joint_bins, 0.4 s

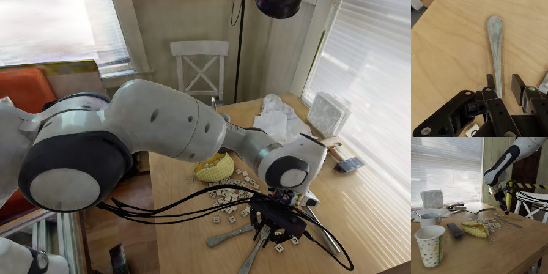R joints -6 54 -12 -75 -8 104 -30, 593 -231 46, -45 -17 -88, -33 94 -2, 27. Camera 356 -335 705, 35 62 -71, 86 -51 -3

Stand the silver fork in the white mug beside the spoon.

129 128 127 128 128 128 127 79
